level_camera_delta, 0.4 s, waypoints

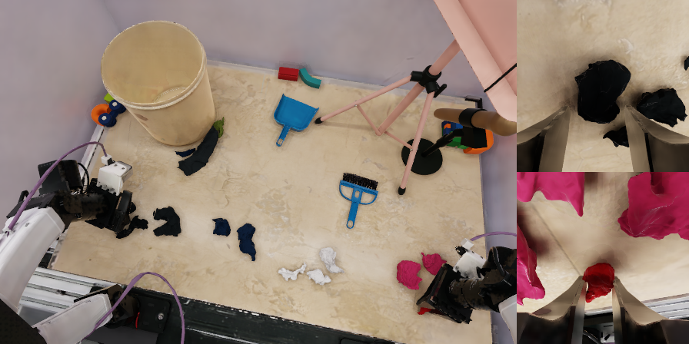R 404 735 -80, 0 100 -3, 81 -2 -58, 23. L -372 731 135, 13 95 30, 93 -1 -36, 51. Camera 755, 0 94 33, 100 0 0

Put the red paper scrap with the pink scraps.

R501499506503499500516 L500500500500500500501
